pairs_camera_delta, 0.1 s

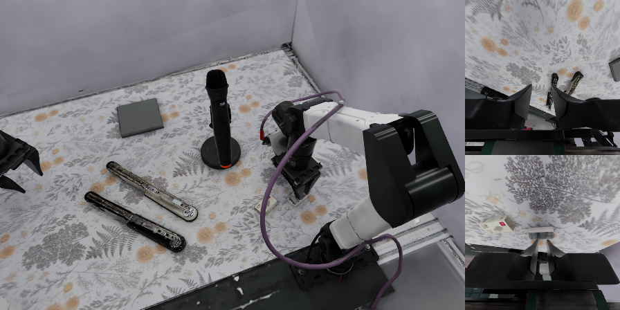R 173 90 785, 1 59 81, 82 -46 33, 18. L -456 53 688, -13 52 85, 42 -74 52, 46. Camera 729, -1 -58 -82

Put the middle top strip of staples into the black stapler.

R: position x=-2 y=+0 z=+5 rotation rx=+0.5 ry=-0.3 rz=+0.2 grip=-1 | L: position x=+0 y=+0 z=+0 rotation rx=+0.0 ry=+0.1 rz=+0.0 grip=+1
